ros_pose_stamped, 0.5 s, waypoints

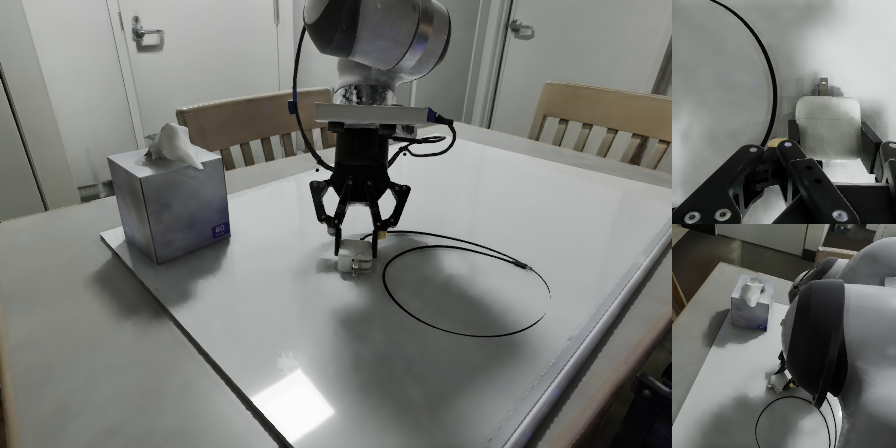R 529 180 25, -42 39 -82, 70 72 -1, 45. Camera 170 509 318, 69 -56 -46, -62 -78 2
pose: {position: {x: 0.5293, y: 0.1797, z: 0.0253}, orientation: {x: -0.361, y: -0.883, z: -0.107, w: 0.280}}
gripper: {position: 0.0454}

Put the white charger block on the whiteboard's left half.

pose: {position: {x: 0.5229, y: 0.1804, z: 0.0328}, orientation: {x: -0.363, y: -0.891, z: -0.091, w: 0.257}}
gripper: {position: 0.0056}
